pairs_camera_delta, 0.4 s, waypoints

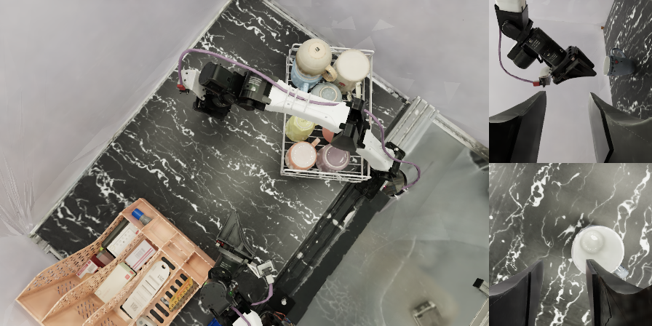R -99 -167 939, -62 0 79, 20 -97 15, 43. L -21 138 812, 46 -88 12, 10 18 98, 39. Camera 1057, 0 -13 -99

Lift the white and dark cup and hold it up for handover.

R: position x=-11 y=-4 z=+56 rotation rx=+0.4 ry=+0.2 rz=+3.6 grip=+1 | L: position x=+0 y=+0 z=+0 grip=+1
